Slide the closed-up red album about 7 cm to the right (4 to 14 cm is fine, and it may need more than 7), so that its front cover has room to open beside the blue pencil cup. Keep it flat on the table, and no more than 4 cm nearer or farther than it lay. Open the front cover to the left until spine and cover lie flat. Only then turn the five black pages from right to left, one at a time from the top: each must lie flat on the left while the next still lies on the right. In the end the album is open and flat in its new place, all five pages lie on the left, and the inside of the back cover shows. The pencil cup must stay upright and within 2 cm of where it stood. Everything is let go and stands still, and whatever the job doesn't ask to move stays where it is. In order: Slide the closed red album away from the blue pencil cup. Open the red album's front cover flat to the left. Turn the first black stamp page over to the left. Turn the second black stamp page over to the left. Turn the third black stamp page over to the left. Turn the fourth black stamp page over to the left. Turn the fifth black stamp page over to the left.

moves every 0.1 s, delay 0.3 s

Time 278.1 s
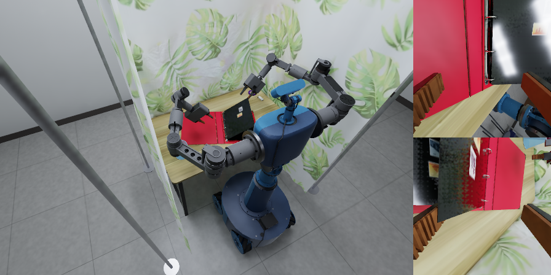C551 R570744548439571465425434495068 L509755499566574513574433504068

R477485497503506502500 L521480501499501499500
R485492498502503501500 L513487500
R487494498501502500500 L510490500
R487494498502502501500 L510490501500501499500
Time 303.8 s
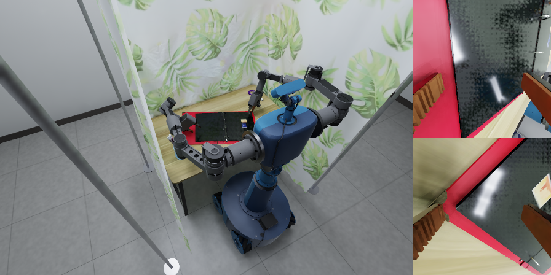C551 R590781545477593472442463427068 L486779498565574515575434503068

R500501500 L498501500501500501500
R499501500 L498501500
R499501499 L497502500
L498502500
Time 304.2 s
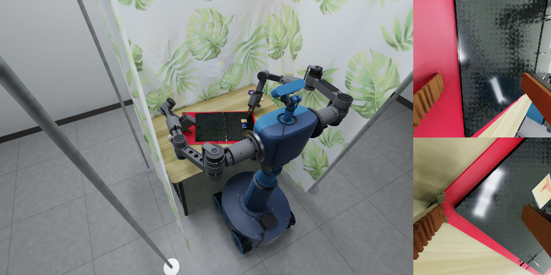C551 R589781545477593472442463427068 L486780498565575516575434503068

R500501500 L498502499
L498501499
R500501499 L498502500500500501500
R499501499 L497502500
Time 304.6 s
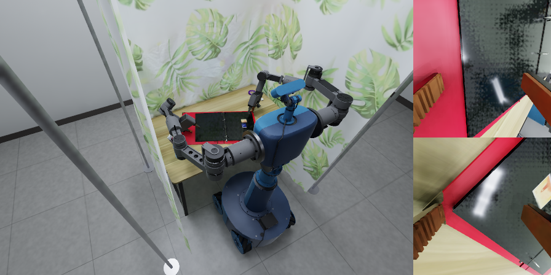C551 R589781545477593471442463427068 L485780499564575516575434503068

L497502499
L498502499
L499502500
L498501500
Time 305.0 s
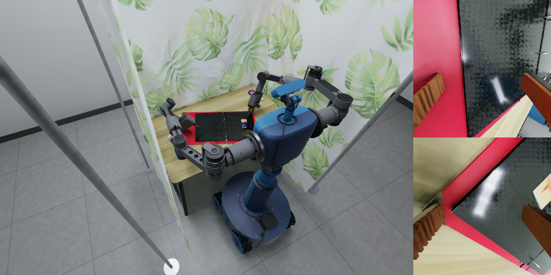C551 R589782545477593472442463427068 L484780498564575516576434503067

L498501499
L499502499
hold
hold
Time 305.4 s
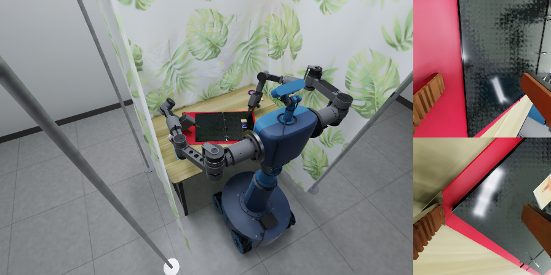C551 R589782545477593472442463427068 L484780498564575516575434503067

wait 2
R499501497
R497501494
R496499495499502501500
R496498497497504503500
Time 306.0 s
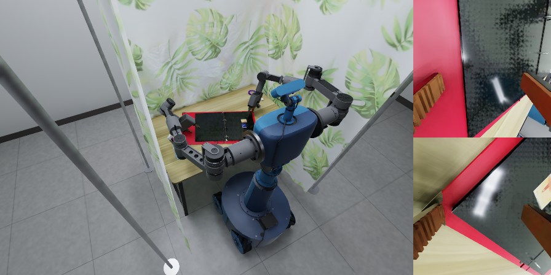C551 R589782544477593472442463427068 L484780498564575516575434502067

R497493499495507503500
R498488502494509502500
R498491502496506501500
R498491501496507501500
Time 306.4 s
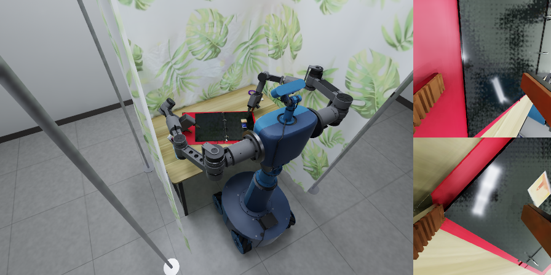C551 R588781543473591470439459432068 L484780498564575516575434502067

R497487502495509501500
R498489502496507500500
R497489502496506500500
R497487502496507501500
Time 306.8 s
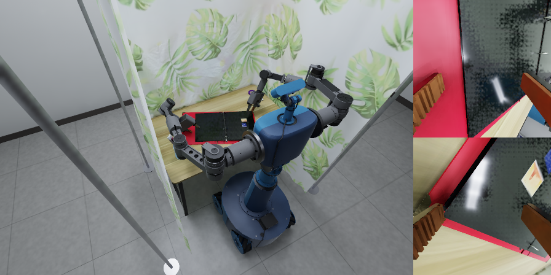C551 R587777544468589466432454443068 L484780498564575516575434502067

R496486502496507501500
R497490501497504500500
R497490501497504500500
R497488502497506501500
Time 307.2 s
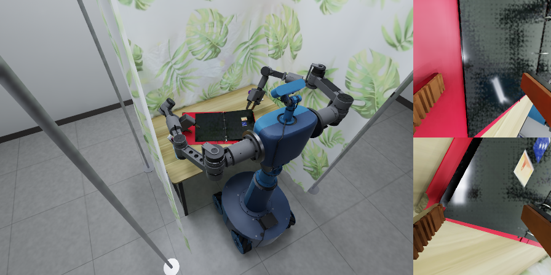C551 R586772545464586465427450453068 L484780498564575516575434502067

R496486502496506502500
R498490501497503501500
R494481502494506503500 L511480500
R489469503491510506500 L522459500499501500500
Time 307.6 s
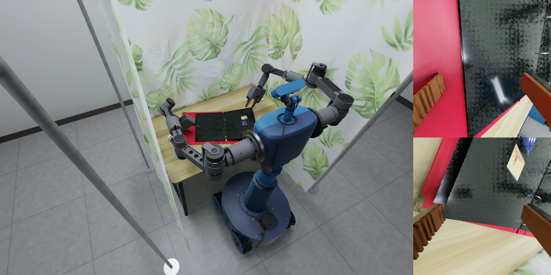C551 R584767545460584463424447461068 L484780498564575516575434503067

R485466503491511506500 L531457501499502499500
R482467502492511505500 L539464502499502499500
R478469501494511505500 L539467501499502499500
R475472500496511504500 L537469501499502499500
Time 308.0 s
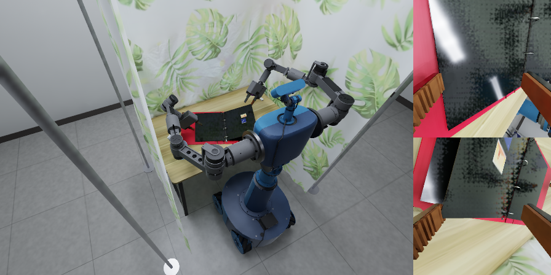C551 R580756547450577460424439477068 L493769498565575514575435504068

R486484500498506502500 L521483501
R497495500 L505495500
hold
hold
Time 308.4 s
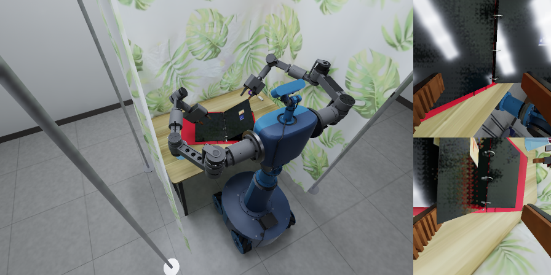C551 R572745547441572463425434492068 L507757499566574511575433503068

hold
hold
R486490498499505502500 L514487501500501499500
R473479497499510503500 L527474501499501498500
R469477496502510503500 L531471501
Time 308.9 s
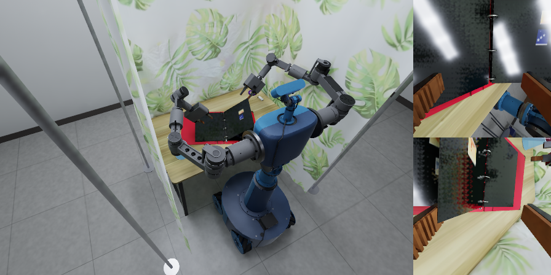C551 R572745547441572463425434492068 L506757499566574511575433503068

R468479496503510502500 L529473501499502499500
R476486497503507501500 L520480500
R485492498503503500500 L513487500
R488494499502502500500 L510490501
